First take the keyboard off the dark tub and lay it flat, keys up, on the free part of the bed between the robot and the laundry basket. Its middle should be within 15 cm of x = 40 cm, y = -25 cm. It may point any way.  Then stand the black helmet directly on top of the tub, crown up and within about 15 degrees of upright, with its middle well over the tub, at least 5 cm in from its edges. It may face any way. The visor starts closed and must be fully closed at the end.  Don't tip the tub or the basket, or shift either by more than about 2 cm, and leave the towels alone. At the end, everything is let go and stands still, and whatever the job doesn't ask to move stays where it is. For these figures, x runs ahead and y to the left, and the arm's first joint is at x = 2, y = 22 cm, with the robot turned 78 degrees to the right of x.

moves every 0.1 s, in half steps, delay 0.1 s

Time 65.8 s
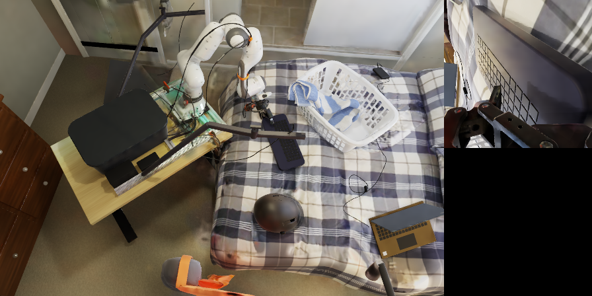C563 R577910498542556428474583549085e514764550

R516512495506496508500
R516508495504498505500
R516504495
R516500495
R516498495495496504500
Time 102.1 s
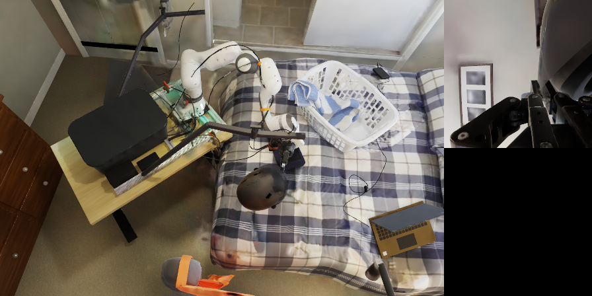C563 R575854396469481407497598481006e532795529

R439506604502514496494
R447506590502512496494
R447506593502512496494
R446504596502512496494
R441506602502514496494
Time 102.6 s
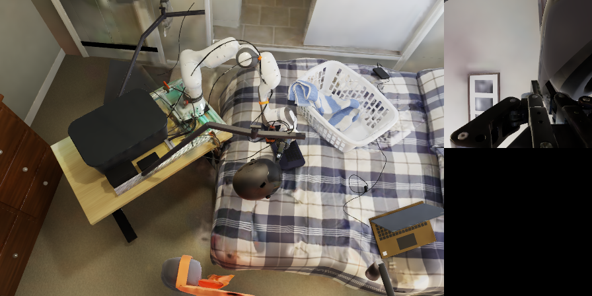C563 R570855411464478409498597477006e531792537

R448504588502512496494
R444500590502512496494
R440494591503514498494
R433492598502516499494
R443492581503512498494
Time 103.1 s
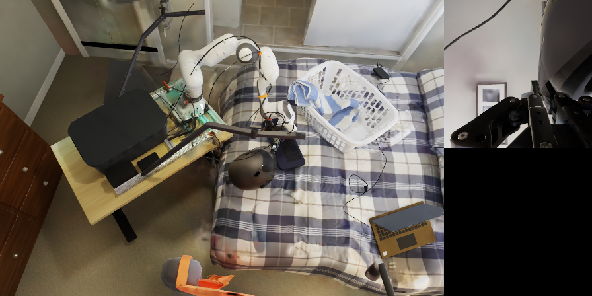C563 R564855425458475413497596474006e530790544

R439484579504514499494
R432474579504516502494
R422464584505520504494
R433472568507518502494
R423458581508522507494
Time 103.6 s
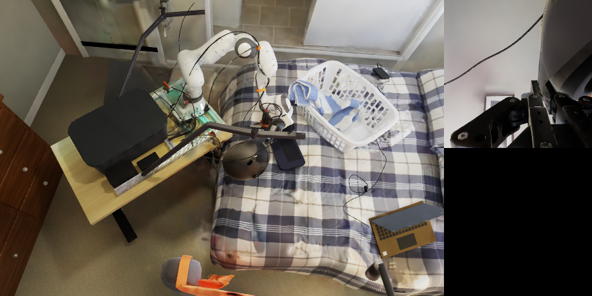C563 R557851437452471417494595470006e527785550

R408442594508528511494
R391424609509534516494
R384418619512536516494
R380416614512536516494
R376416605513534515494
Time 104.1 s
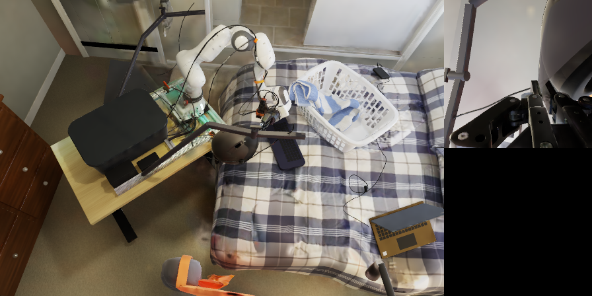C563 R544838454440465428482594470006e521777554

R375428573514532512494
R375440546515530511494
R380450526514528509494
R380458508513526508494
R381462500513524508494
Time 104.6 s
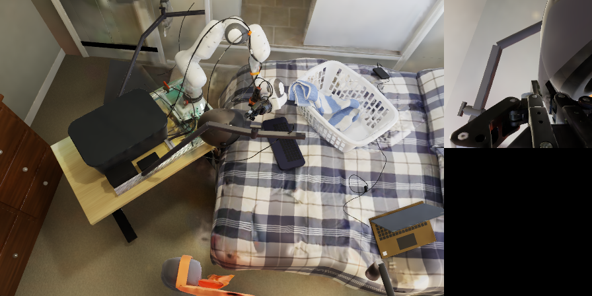C563 R526826462431462439472592474006e514766554

R382464494515524507494
R404474498514518505494
R406474497514518505494
R405472495514518505494
R397468491513520508494
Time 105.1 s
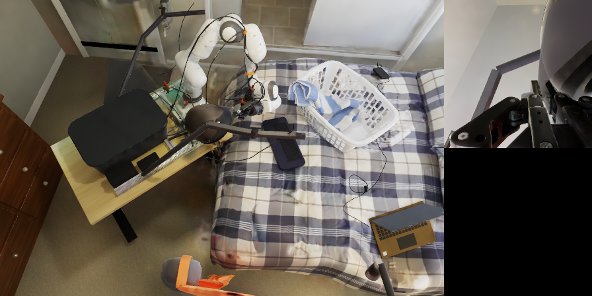C563 R511820459425461447467592479006e509759550

R413472492514516505494
R410472489514516505494e446446453
R406470487514516505494
R397466484515518507494
R412474485514516505494
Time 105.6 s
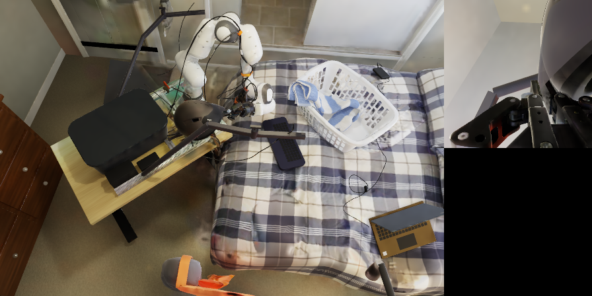C563 R497814457420459456462591483006e504754545

R409478490514516505494
R404482493512518503494
R396480497514520505494
R414486498512516503494
R410492502514516502494
